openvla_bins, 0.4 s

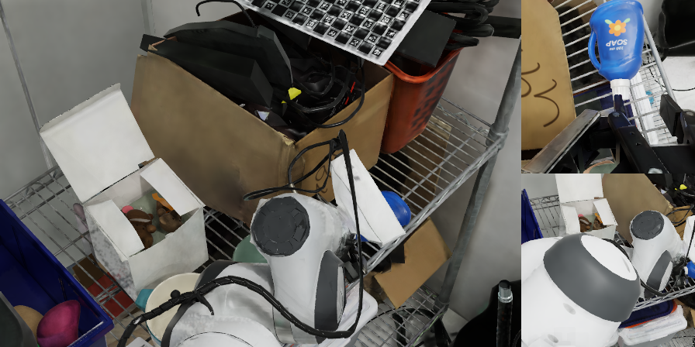R 131 104 1190, 32 13 94, 49 83 -28, 40. Camera 1030, 0 -65 -76

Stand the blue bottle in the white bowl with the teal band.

128 128 128 128 128 127 114
